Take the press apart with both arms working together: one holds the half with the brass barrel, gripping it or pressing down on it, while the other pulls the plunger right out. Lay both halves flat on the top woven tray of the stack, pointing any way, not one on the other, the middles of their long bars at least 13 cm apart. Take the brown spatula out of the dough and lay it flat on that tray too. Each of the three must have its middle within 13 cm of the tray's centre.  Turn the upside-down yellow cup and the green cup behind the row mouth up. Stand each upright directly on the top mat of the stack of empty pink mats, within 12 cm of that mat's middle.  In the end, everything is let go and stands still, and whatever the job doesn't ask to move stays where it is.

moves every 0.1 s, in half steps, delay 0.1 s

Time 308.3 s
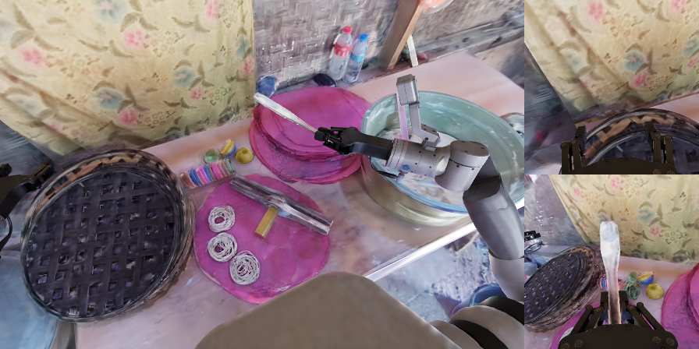C556 R520602347409511540541533585013e624632265 L378608331484528595599502516072e404640211

R396466444508470507490e478496573
R401470439508470502490e479488571
R409476435508472500490e481480570
R419480436509476498490e483476564
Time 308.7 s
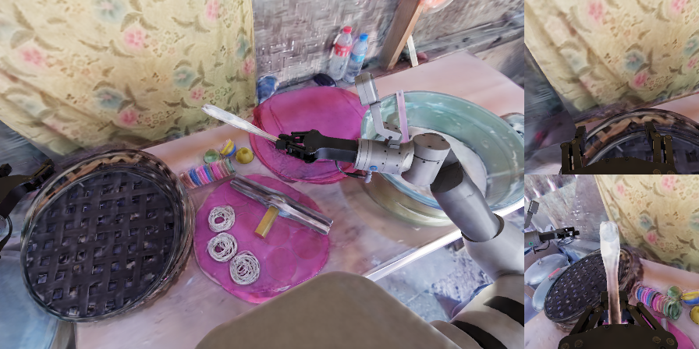C556 R499596335402507521522530593013e620631279 L378608331484528595599502516072e404640211

R425490436507476496490e484470560
R433496438508478494490e485466556
R442502443507480492490e487462550
R450508445507482492490e488458547
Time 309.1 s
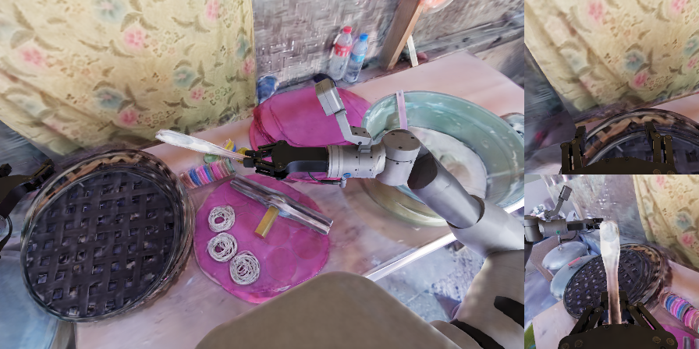C556 R485595323401509505508525596013e617625291 L378608331484528595599502516072e404640211

R458514452507486490490e492456539
R465520458508488488490e494454534
R473520465507490490490e495454530
R479522473505494489490e498456522
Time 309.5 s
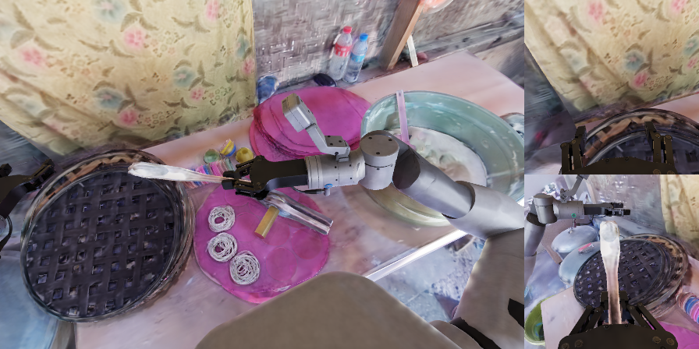C556 R476599314401517496500521598013e615617299 L378608331484528595599502516072e404640211

R485526481506496487490e498456520
R490526484505496489490e499456516
R493526489505498489490e501460511
R497526495505500489490e502462509
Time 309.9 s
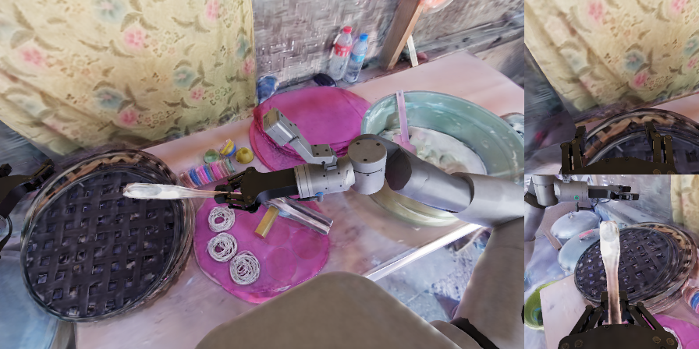C556 R473604310403525494498518598013e615608303 L378608331484528595599502516072e404640211

R500522500505500491490e503464505
R501520502502502492490e503468503
R503518505502504492490e504472501
R504516507504504493490e504476499
